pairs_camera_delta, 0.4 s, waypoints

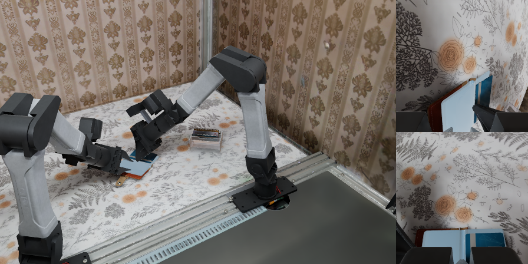R -193 87 1217, -74 51 44, 35 -27 90, 0. L -216 104 1168, 28 22 93, 25 -96 15, 24. Camera 762, 0 -84 -55

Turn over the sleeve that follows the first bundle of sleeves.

R: position x=+1 y=+3 z=+2 rotation rx=-0.2 ry=+0.7 rz=-0.5 | L: position x=+0 y=+6 z=+2 rotation rx=-0.8 ry=-0.1 rz=+0.1
